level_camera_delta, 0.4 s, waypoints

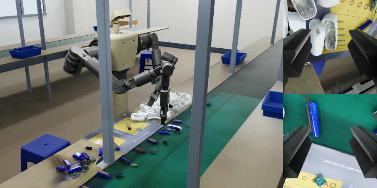R 135 756 1599, -1 100 0, -23 -1 -97, 45. L 57 746 1832, -50 81 -31, -20 -45 -87, 43. Camera 854, 0 34 94, 100 0 0

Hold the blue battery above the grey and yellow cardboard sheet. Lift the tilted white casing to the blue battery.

R521517530500498499501 L473526486498496504502
